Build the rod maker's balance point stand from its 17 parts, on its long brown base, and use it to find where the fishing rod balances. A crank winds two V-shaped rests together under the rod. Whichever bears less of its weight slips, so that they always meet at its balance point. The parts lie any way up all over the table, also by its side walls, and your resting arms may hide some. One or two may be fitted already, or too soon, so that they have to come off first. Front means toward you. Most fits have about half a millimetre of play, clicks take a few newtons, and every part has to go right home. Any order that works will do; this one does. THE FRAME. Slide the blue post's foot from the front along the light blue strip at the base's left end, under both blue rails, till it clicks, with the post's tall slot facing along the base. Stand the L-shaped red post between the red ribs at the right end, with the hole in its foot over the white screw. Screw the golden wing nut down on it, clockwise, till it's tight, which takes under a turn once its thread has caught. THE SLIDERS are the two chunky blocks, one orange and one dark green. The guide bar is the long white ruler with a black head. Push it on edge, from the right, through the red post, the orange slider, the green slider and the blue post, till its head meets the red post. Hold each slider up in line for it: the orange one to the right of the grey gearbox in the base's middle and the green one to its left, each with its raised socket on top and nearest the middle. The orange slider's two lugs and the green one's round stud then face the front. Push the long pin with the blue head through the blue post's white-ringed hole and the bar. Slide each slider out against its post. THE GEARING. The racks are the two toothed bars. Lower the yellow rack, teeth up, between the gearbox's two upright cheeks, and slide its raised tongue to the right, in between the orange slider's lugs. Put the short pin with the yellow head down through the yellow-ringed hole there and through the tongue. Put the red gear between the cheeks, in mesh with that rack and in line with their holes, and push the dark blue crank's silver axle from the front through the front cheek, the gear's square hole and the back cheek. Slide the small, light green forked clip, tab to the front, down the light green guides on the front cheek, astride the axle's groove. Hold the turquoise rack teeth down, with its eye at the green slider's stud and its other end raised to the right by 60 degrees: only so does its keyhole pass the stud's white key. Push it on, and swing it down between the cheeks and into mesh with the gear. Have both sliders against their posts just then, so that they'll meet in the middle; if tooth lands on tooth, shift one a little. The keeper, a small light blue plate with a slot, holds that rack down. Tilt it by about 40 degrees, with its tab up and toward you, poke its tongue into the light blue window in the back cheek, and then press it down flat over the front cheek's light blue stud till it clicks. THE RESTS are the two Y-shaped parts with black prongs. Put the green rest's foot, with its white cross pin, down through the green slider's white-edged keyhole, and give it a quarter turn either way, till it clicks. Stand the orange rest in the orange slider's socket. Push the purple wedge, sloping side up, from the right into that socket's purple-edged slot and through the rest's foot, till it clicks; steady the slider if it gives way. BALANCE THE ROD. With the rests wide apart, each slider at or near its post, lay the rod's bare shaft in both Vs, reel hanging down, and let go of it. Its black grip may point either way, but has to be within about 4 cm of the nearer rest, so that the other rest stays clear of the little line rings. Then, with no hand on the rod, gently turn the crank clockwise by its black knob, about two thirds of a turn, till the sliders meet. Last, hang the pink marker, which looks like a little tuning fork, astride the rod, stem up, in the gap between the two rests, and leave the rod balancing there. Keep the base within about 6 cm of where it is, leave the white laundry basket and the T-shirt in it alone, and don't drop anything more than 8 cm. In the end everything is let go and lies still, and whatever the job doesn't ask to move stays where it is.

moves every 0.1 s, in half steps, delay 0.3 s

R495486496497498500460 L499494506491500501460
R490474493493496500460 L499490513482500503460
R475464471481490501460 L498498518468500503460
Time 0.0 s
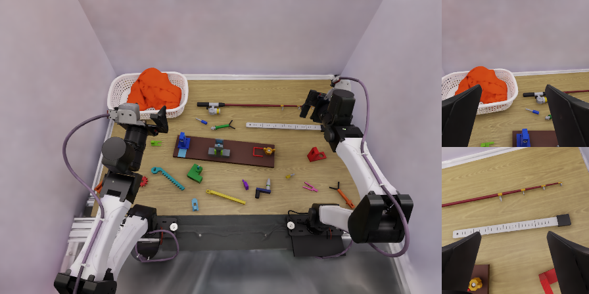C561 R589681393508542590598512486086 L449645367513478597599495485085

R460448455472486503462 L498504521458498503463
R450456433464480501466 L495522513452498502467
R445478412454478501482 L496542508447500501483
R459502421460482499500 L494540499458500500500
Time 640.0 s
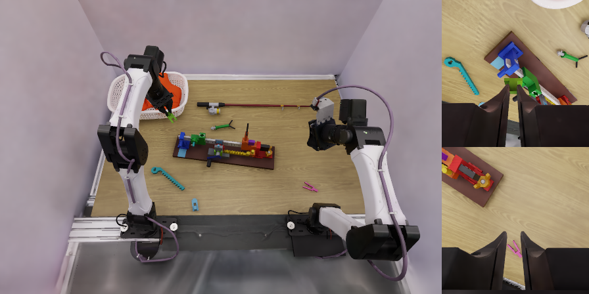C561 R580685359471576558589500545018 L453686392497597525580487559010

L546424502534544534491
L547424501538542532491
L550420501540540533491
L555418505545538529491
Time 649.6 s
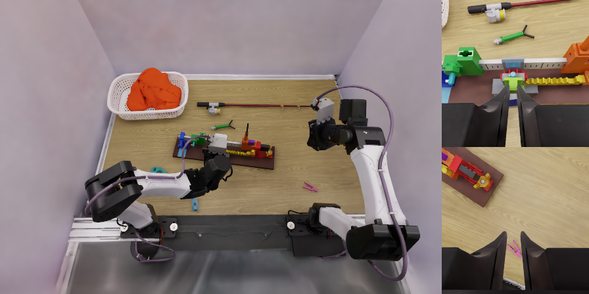C561 R580685359471576558589500545018 L500706363514527595599503485010

L499516498
L499518498
L499520498
L498520497498500501491
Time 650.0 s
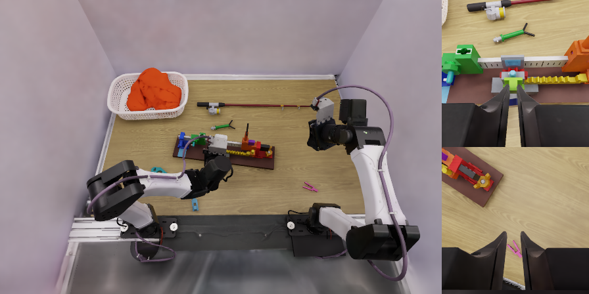C561 R580685359471576558589500545018 L500708363514527595599503485010

L497522495
L495522493496500505491
L495522493495502506491
L494522492493502507491
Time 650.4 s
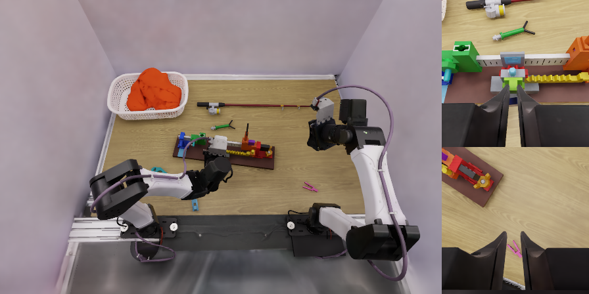C561 R580685359471576558589500545018 L499710363514527595599502485010

L494522492495502506491
L494522492495502506491
L495522493495502506491
L495522493494502509491
L494522492494502509491
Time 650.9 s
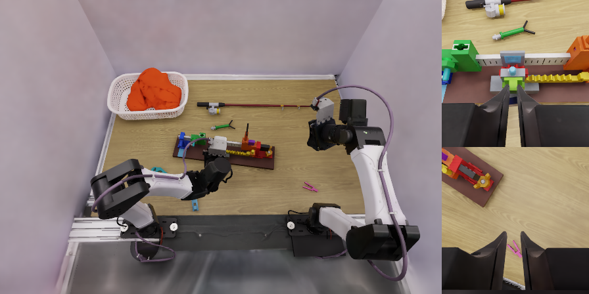C561 R580685359471576558589500545018 L499710363514527595599502485010

L495522493494502509491
L495520493494502509491
L495520493494502509491
L494520495494500509491
L494520495494500509491
L493520493494500509491
L494520495494500509491
R500502500500500500514 L498510497496500505518
R500502500500500500514 L500502500500500500518
R498484504502500499511 L502502499498500501516
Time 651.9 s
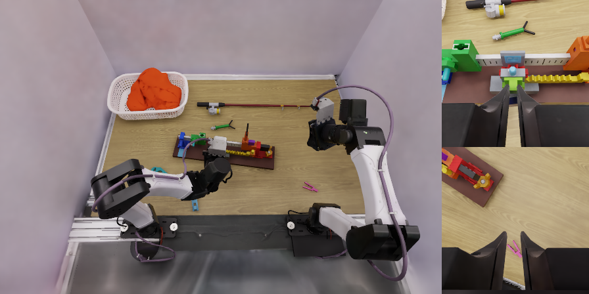C561 R580685359471576558589500545018 L499710363513526596599501486010

R495468506 L504486502
R481446521502498499500 L508476504504500492500
R466434532500494497500 L508474504506498491500
R458440530498494497500 L508474504506498491500
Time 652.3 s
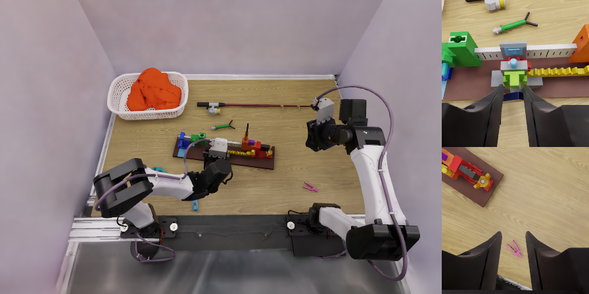C561 R580684359471576558590500545031 L499714362513530595599505485026

R450456530498494497500 L506468498506498491500
R444466528498496497500 L505462489506498491500
R437468532498496497500 L503458483506498491500
R453474526 L501458484506498491500
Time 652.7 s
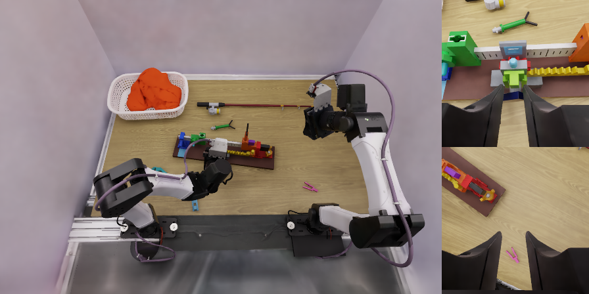C561 R574674366469574559587497550031 L499714362513530595599505484026

R450480526502500499500 L492452489502496496500
R441486525502500499500 L483448493498494504500
R423484530504496499500 L477438495496494508500
R437484532 L484438499498494504500
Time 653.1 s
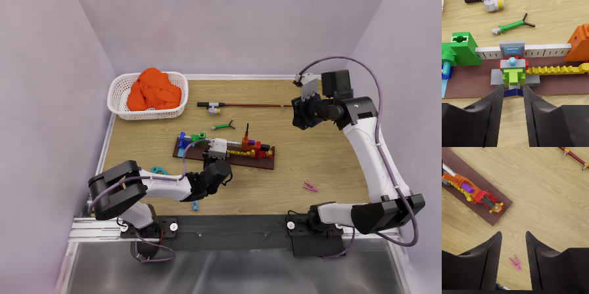C561 R565670372467575558584496554031 L499711360515530594599504484026

R437486532508500501500 L469444515493494510500
R433488530511502502500 L453456526487494516500
R416484533512498504500 L439454541483494522500
R429484531512500504500 L452456532487498516500
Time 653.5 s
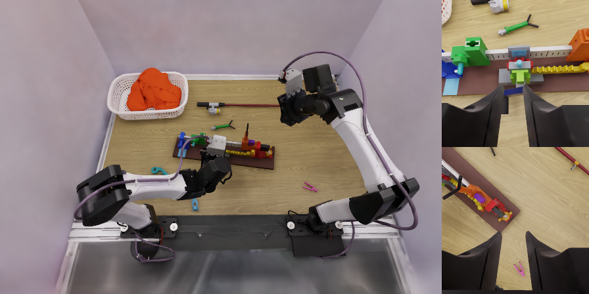C561 R554670375465576555582495558031 L496705359512533593598508484026

R430488530512502504500 L451460528483504517500
R427490525513502505500 L444466525480508520500
R410492522515500507500 L430460535478506521500
R426490521512500506500 L445460527483506514500
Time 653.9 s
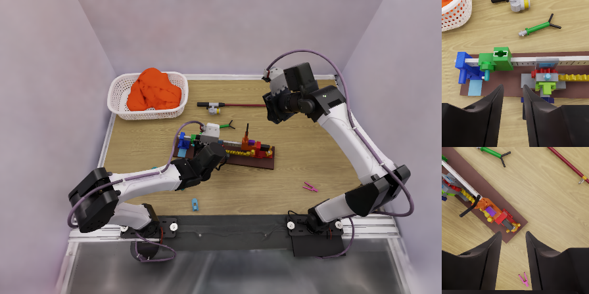C561 R543671377464575556579494561031 L487702365504542591598515489026

R426492521513502508500 L447460518482510513500
R424492517513502508500 L443464513481512511500
R409494513514500510500 L428460517478512511500
R424494510511500509500 L441458517486510508500
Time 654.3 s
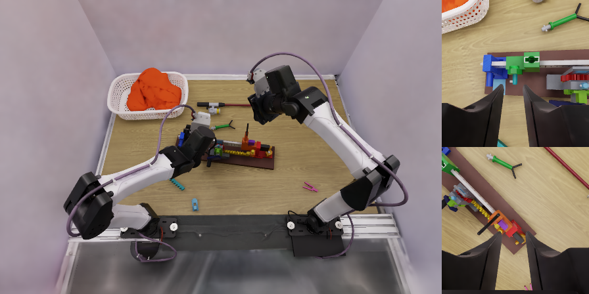C561 R532673378461573556577493563031 L476700369498553585597522488026

R424496507511502509500 L446458507485512506500
R423496506513504511500 L444460501483516504500
R410500501514502512500 L430456501482514503500
R422500501513502511500 L441454503488512501500
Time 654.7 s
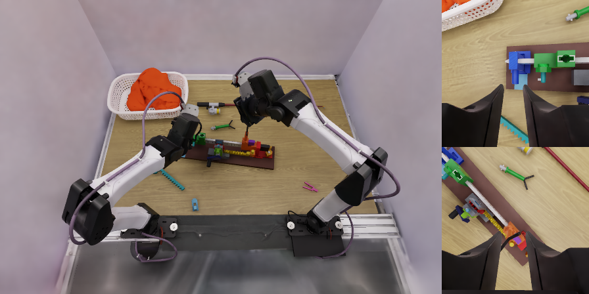C561 R520676378458571556575492566031 L463698372495563578596524486026

R426506499511502509500 L447456494489514498500
R426510496510502510500 L446458487488518496500
R416518489510502510500 L432456484487516495500
R429516489509502509500 L445454488494514495500
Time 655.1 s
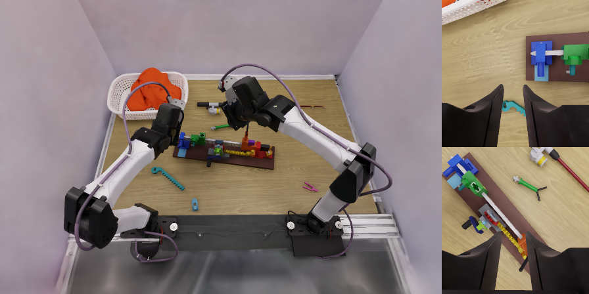C561 R510678376455569557573492567031 L452696372494570571596524485026

R431522485509502509500 L454452481496518491500
R433526482507502510500 L456454473496520488500
R424534476507502510500 L445450468496520483500
R435530478506502508500 L455450475501516487500
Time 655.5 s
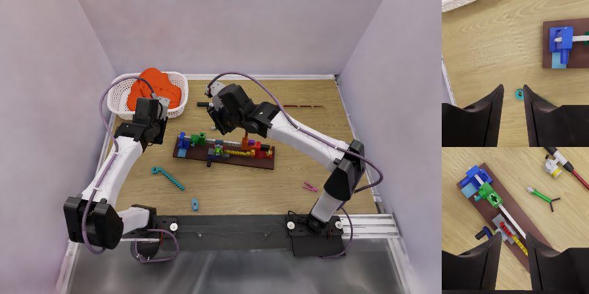C561 R498680374451565558572493569031 L440694369496578563596519482026

R435532475506502508500 L467452472505520487500
R437532474507502510500 L476456466508522484500
R428536468508502511500 L469452460510520480500
R440532474504502509500 L472450471512516486500
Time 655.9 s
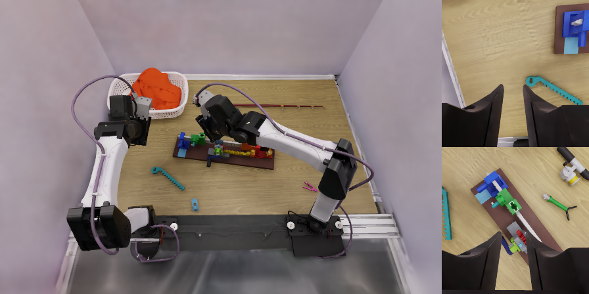C561 R488686369448563557570493571031 L429691364502581558598511481026

R442536470504502509500 L492458481515520490500
R444536469505504511500 L506468488516522491500
R438540461506502513500 L504474488516518491500
R446536465505502511500 L499474491515514494500
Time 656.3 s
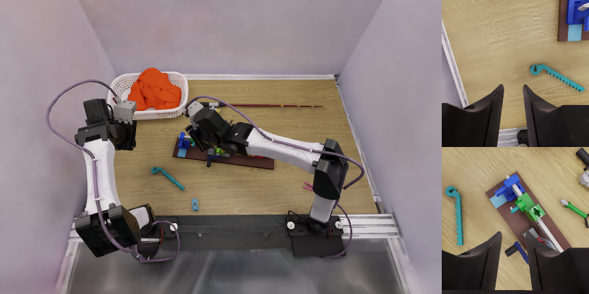C561 R479690364444561556568494573031 L422689358508581558598503482026

R446540462505502511500 L505478497512512496500
R448540466504504512500 L513482501512514499500
R443544457505502514500 L514482502512512499500
R453538462504502512500 L512482504510510500500
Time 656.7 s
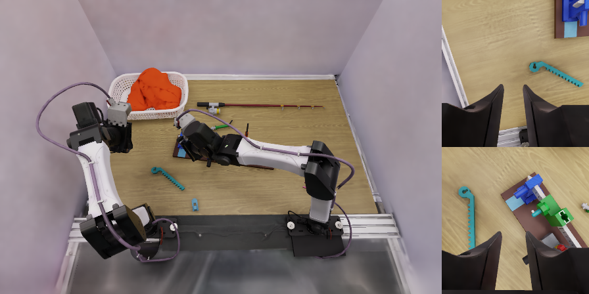C561 R471697357441559555566496575031 L420687356514579560598499479026

R455544461503502510500 L510484503510510500500
R456544463504504512500 L510484503509508499500
R449552460505504514500 L508486504507508500500
R460548465504502509500 L505488504506504501500
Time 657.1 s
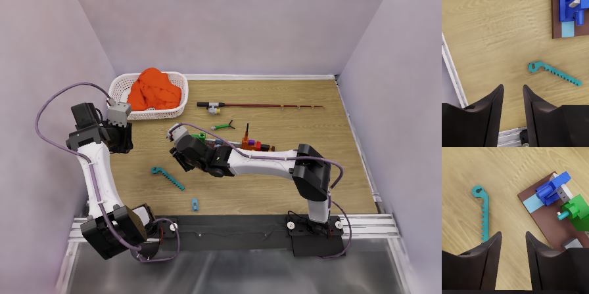C561 R464705350438557554564497577031 L421687356515578561597499477026

R464548469504502509500 L502492503
R470540482503504510500 L500494503
R471536486504506512500 L500496503
R475538486503504510500 L500496503
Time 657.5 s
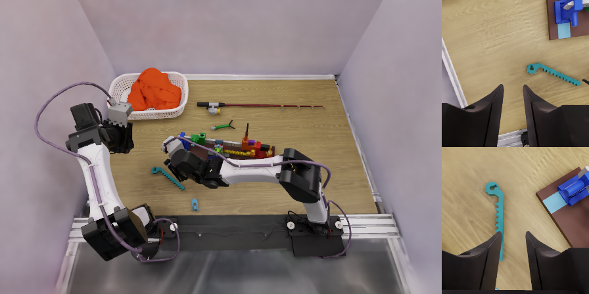C561 R457713344435555553563498578031 L422686356517576562597500474026

R478534483503504508500 L500496503
R484522487502504506500 L500496503
R485516493502506506500 L498496501
R489512498502506506500 L498496501
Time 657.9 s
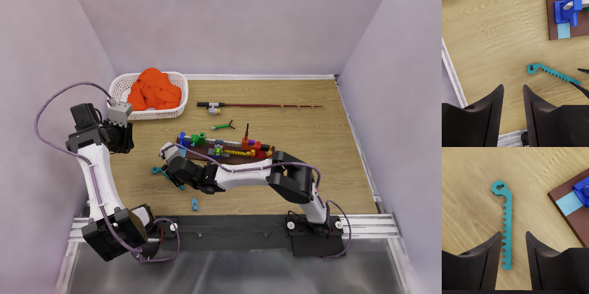C561 R454718343434553553563500578031 L422686356517576563596500474026

R488514501502506506500 L498496501
R487514502503504505500
R487514502503504505500 L498496501
R488510504503504505500 L497498502
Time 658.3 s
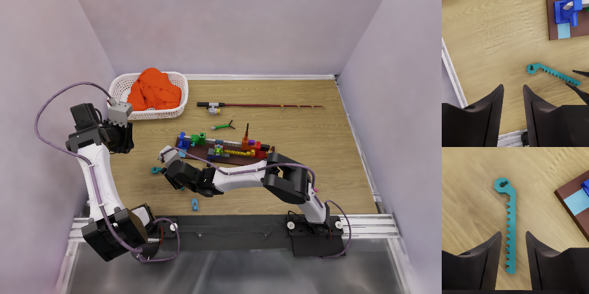C561 R453722342433552553563500578031 L422686356517576563596500474026

R490502503503504505500
R490496503503504505500
R491492501505504507500
R492492503503504505500
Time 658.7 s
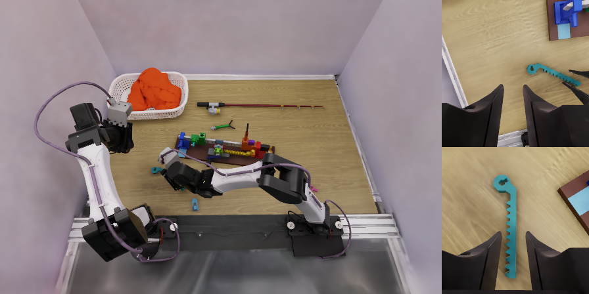C561 R452725342434552553563500578031 L422685356517576563596500474026

R492492503503504505500
R494494502503504505500
R494494502502504503500
R494496499
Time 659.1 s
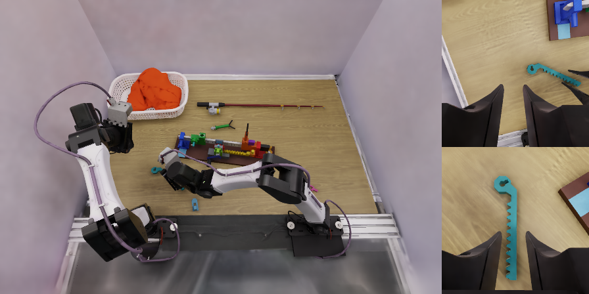C561 R452725342433552553563501578031 L422685356517576563596500474026

R496496498
R495496496
R496494498
R496494501
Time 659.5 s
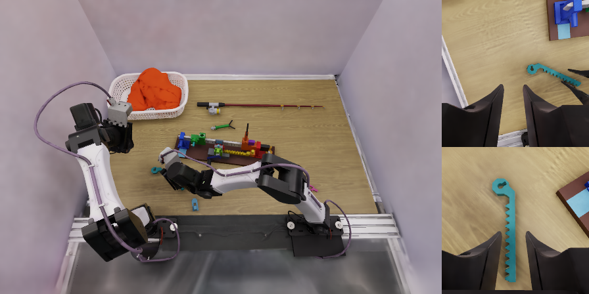C561 R452725343434551555564500577031 L422685356517576563596500474026

R498496501
hold
hold
hold
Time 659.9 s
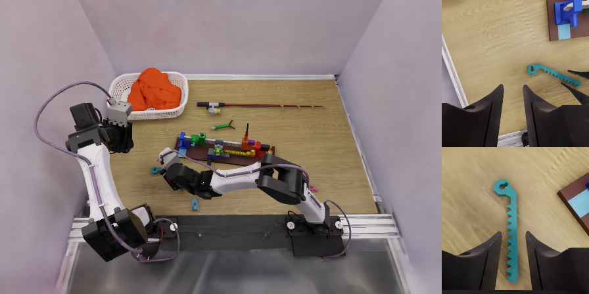C561 R451724343433550555564501577031 L422685356517576563596500474026

hold
R492514506
R484524509
R484526509
R486530512
R489522513
R486514515
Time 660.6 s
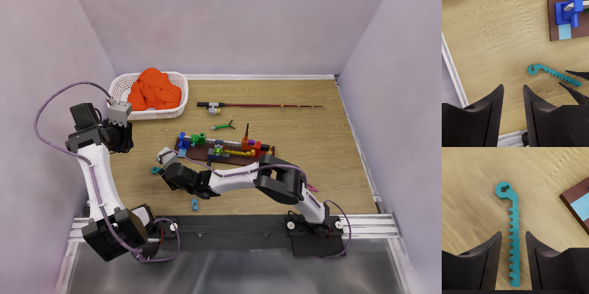C561 R449726343433550555564501577031 L422685356517576563597501474026

R487512516
R492508516
R492510516
R492510516
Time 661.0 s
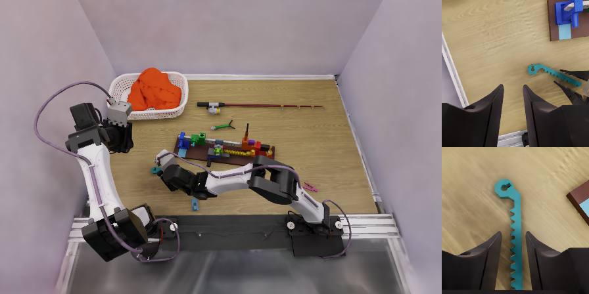C561 R447730343434551555564500577031 L422685356517576563597501474026

R490512514
R495510513
R499508513
R499502513
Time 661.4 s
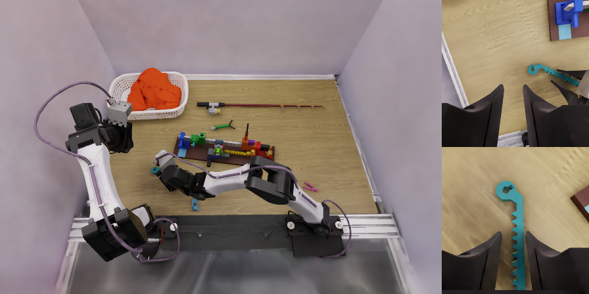C561 R445731344434550555564501577031 L422685356517576563597501474026

R499500513
R500500514
R501502512
R501502512
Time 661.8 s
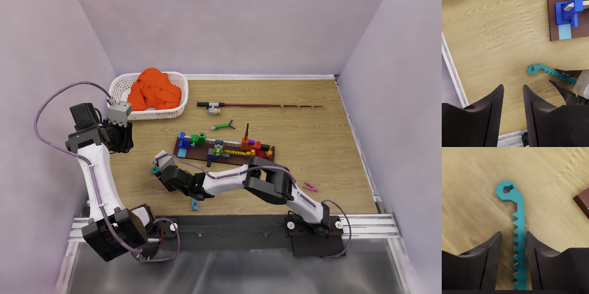C561 R445732344434550555564500577031 L422685356517576563597501474026

R500502507
hold
hold
hold
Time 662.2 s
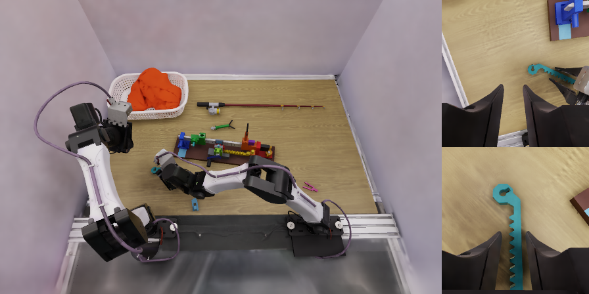C561 R445732346434550555565501576031 L422685356517576563597500474026

hold
hold
R500500497501498502469
R500500497501500502469
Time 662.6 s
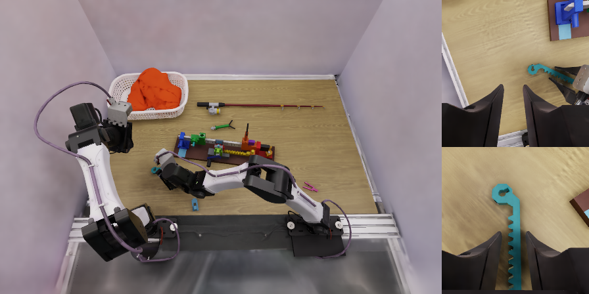C561 R445732346433550555564501577031 L422685356517576563597500474026

R502500499500500500479
R503504498499500498486
R504504499499500498486
R504504499499500498486
